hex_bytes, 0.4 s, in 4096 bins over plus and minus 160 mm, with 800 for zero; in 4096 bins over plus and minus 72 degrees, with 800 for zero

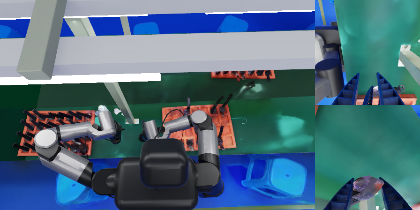R -96 1251 249, -18 97 13, -74 -5 -67, 44. L -251 1144 216, 0 100 0, -5 0 100, 30. Camera 1344, -1 94 35, 100 1 0

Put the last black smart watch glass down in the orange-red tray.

9816EF6D385B8A4C86FFF800800800800800800B3E
